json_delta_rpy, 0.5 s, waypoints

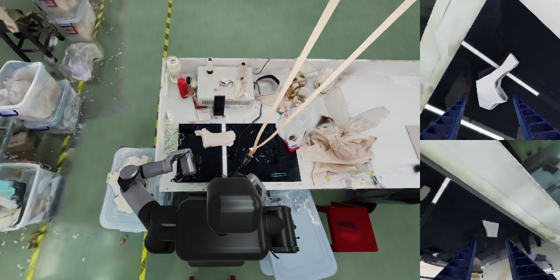R 244 -68 27, 26 23 -94, -67 75 0, 43. L 283 133 40, 0 -1 -100, 80 60 -1, 67. Camera 65 49 1215, 34 -2 -94, -1 -100 1

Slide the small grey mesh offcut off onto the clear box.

{"right": {"position": {"x": -1.9, "y": 0.4, "z": -16.3}, "rotation": {"roll": -0.2, "pitch": 0.0, "yaw": 0.0}}, "left": {"position": {"x": -0.5, "y": -3.4, "z": -27.4}, "rotation": {"roll": 0.0, "pitch": 0.1, "yaw": -0.1}, "grip": 0.66}}
